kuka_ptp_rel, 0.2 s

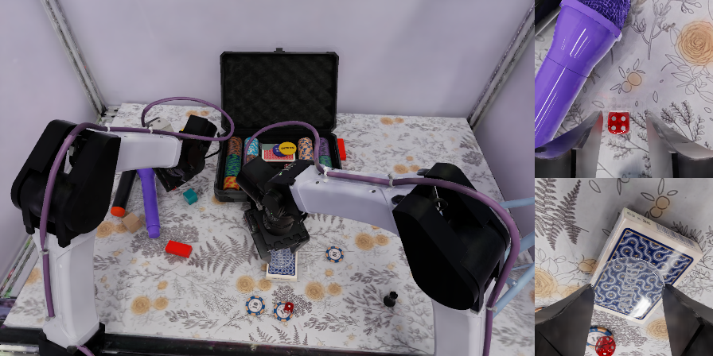R joints 49 113 80 -45 5 22, 253 -15 40, 22 10 -97, 45 -89 1, 55. L joints -18 118 76 -25 -45 -58, 444 268 37, 49 59 -64, 76 -65 -1, 36. Camera -112 -12 712, 65 4 -76, 7 -100 0

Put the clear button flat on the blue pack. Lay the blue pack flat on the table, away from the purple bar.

R: PTP_REL {A1 -0.12, A2 0.06, A3 -0.17, A4 0.25, A5 -0.23, A6 -0.34}
R: GRIP(70.1)
L: PTP_REL {A1 -0.01, A2 -0.11, A3 0.04, A4 -0.09, A5 0.06, A6 0.04}
L: GRIP(35.6)
